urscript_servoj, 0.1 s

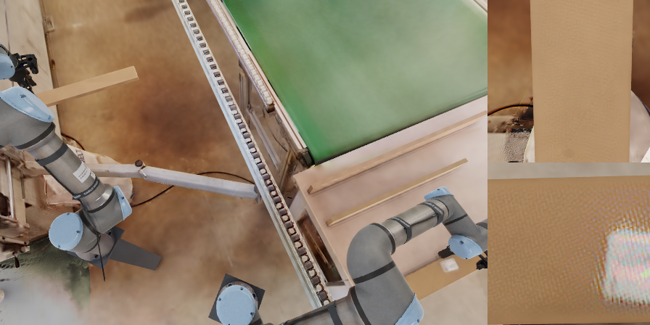R joints -134 -150 -47 -74 82 91, 482 -1013 11, -10 -9 -99, -70 71 1, 87. L joints -30 -118 -79 -73 91 104, 448 824 168, -2 2 -100, -70 -71 0, 88. Camera 44 -314 1187, 38 15 -91, 37 -93 0
servoj([-2.3414, -2.6101, -0.8282, -1.2834, 1.4363, 1.5834]) # right
rq_move(1) # right
servoj([-0.5251, -2.0509, -1.3852, -1.2680, 1.5951, 1.8213]) # left
rq_move(0) # left

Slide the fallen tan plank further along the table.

servoj([-2.3426, -2.5893, -0.8315, -1.2896, 1.4377, 1.5724]) # right
rq_move(0) # right
servoj([-0.5243, -2.0581, -1.3965, -1.2498, 1.5950, 1.8218]) # left
